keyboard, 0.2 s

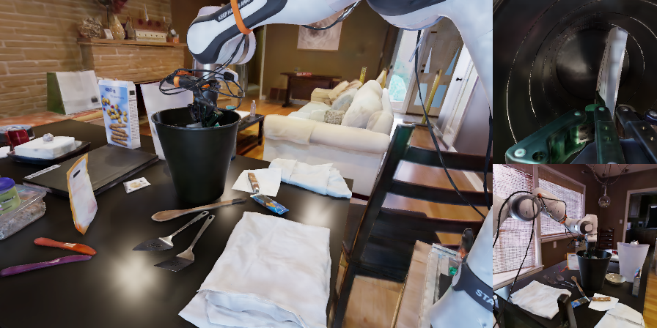R -126 256 795, -10 100 1, -80 -8 59, 5. Camera 479, 2 41 91, 100 -4 0

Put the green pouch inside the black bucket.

> f12 w2 x5
